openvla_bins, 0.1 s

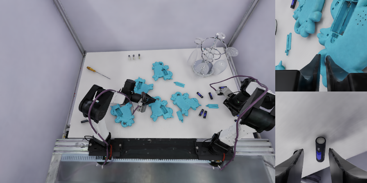R 589 124 926, 5 51 86, 74 -59 31, 36. L 101 58 958, 96 28 8, -28 90 33, 8. Camera 934, -6 -49 -87

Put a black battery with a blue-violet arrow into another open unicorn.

128 129 129 128 128 128 105 126 133 132 123 122 129 22
